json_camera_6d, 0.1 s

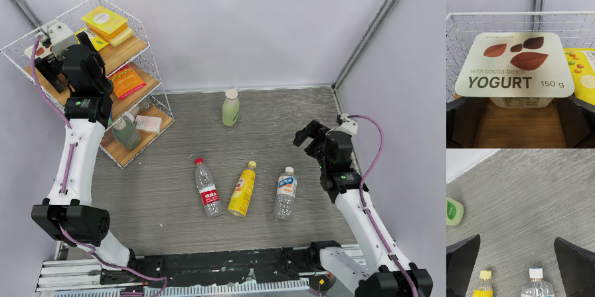R 296 -32 812, 11 -59 80, 90 41 18, 88. L -431 -236 657, -76 -58 29, 65 -67 35, 88. Camera 922, 0 -44 -90
{"right": {"position": [0.296, -0.032, 0.812], "rotation": [0.430, -0.694, -0.578, 0.896, 0.406, 0.178], "gripper": 0.088}, "left": {"position": [-0.431, -0.236, 0.657], "rotation": [0.004, -0.452, -0.892, 0.652, -0.675, 0.345], "gripper": 0.088}}

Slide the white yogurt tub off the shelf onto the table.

{"right": {"position": [0.296, -0.032, 0.812], "rotation": [0.430, -0.694, -0.578, 0.896, 0.406, 0.178], "gripper": 0.088}, "left": {"position": [-0.431, -0.236, 0.658], "rotation": [0.004, -0.453, -0.891, 0.652, -0.674, 0.346], "gripper": 0.048}}
